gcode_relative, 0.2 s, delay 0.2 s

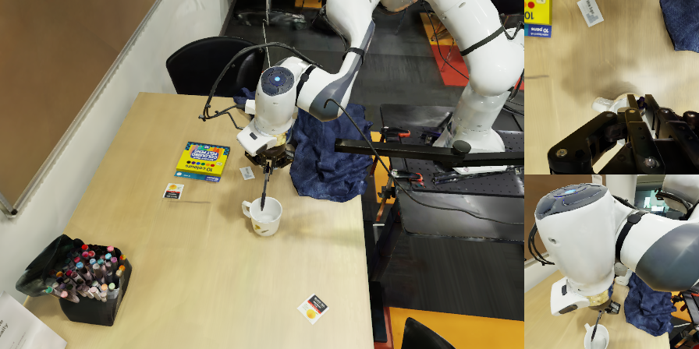R 592 200 197, 6 -20 -98, -100 3 -7, 15. Camera 552 933 975, 5 -67 -74, -100 -8 0

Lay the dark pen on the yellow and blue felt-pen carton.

G91 G1 X5.8 Y-9.0 Z-2.0 A2.2 B-5.9 C-5.7 S0.0
